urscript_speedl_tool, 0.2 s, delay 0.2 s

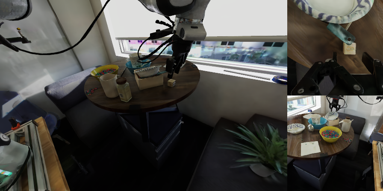R 117 227 447, -15 98 15, 69 0 72, 59. Camera 301, -7 60 79, 99 11 0

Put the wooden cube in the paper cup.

speedl(in_tool([0.002, 0.004, 0.038, 0.00, 0.00, 0.00]), a=5)
rq_move(87)
